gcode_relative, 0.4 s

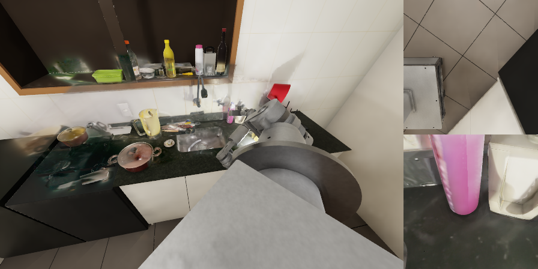R 492 -974 167, 59 -59 -55, -71 -70 0, 92. L 479 534 231, 0 2 -100, 100 -2 0, 96. Base. Head -48 41. Camera 40 -45 799, 51 -56 -66, -74 -67 0

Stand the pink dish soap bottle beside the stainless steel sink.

T1 G91 G1 X12.6 Y7.6 Z4.7 A-0.4 B-0.4 C2.5 S92.5
